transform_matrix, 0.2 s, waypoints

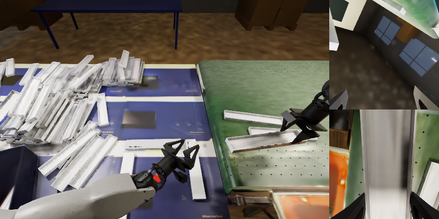R 503 -407 276, -11 26 -96, 98 18 -6, 54. L 483 -33 245, 68 -73 3, 64 57 -52, 81. Base. Camera 156 59 786, 69 0 -73, 0 -100 0
right matrix: -0.153 0.982 -0.110 0.503 0.949 0.177 0.260 -0.407 0.274 -0.065 -0.959 0.276; gripper: 0.054
left matrix: -0.362 0.636 0.681 0.483 -0.374 0.571 -0.731 -0.033 -0.854 -0.519 0.031 0.245; gripper: 0.081
base: 0.000 0.000 0.000

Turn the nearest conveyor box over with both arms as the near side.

right matrix: -0.151 0.981 -0.123 0.504 0.945 0.179 0.273 -0.381 0.290 -0.075 -0.954 0.292; gripper: 0.049
left matrix: -0.280 0.702 0.655 0.480 -0.449 0.508 -0.735 -0.026 -0.849 -0.500 0.173 0.263; gripper: 0.082
